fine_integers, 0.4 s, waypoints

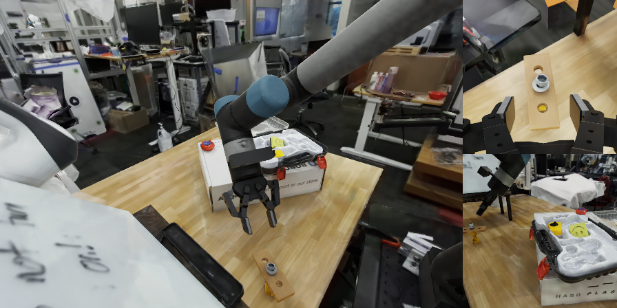R 414 121 166, -52 41 -75, 64 77 -2, 48. Camera 265 450 559, 48 -72 -50, -85 -53 -4
41353,12073,16574,-8331,-22903,-2929,4849

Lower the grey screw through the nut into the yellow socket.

43873,10056,18468,-8352,-22900,-2889,5943
